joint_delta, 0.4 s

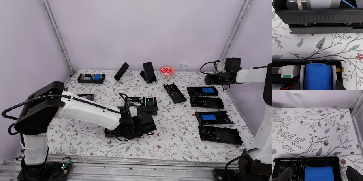R joints -6 110 72 -2 -6 -5, 523 -437 108, 77 2 -64, 3 -100 1, 81. L joints -74 114 74 -36 -37 -70, 209 41 47, 64 -2 -77, 0 -100 2, 50. Camera -186 2 643, 74 4 -67, 4 -100 -1

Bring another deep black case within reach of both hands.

R500500500500500500499 L495511493506478493493
